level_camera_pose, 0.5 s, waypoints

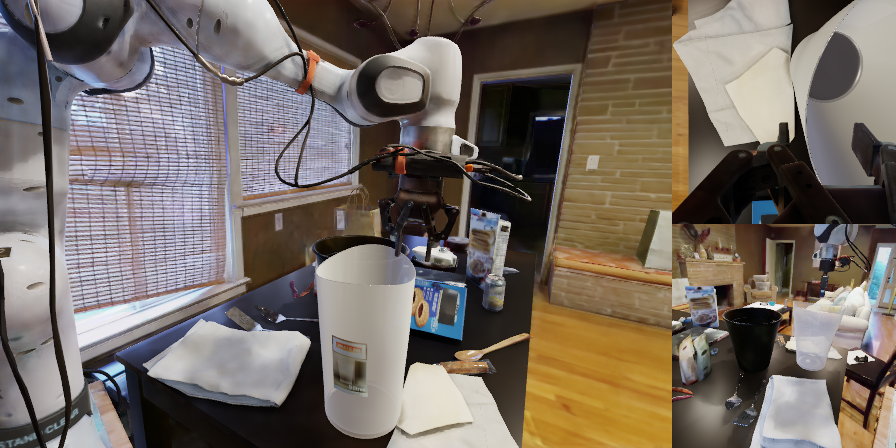R 141 174 568, -5 100 0, -91 -5 42, 50. Camera 538, 0 21 98, 100 -1 0
R535543392495600500409495542050

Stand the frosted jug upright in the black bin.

R537559392496600502409496541050
